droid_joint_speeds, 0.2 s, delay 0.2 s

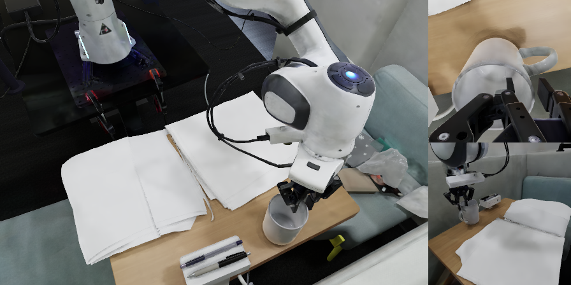R joints 31 61 -23 -71 19 136 27, 742 194 113, 10 -5 -99, 35 93 -1, 33. Camera 882 -125 717, -52 32 -79, 52 85 0

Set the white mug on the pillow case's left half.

[0.02, 0.01, -0.02, 0.00, 0.03, 0.01, -0.01, 0.62]
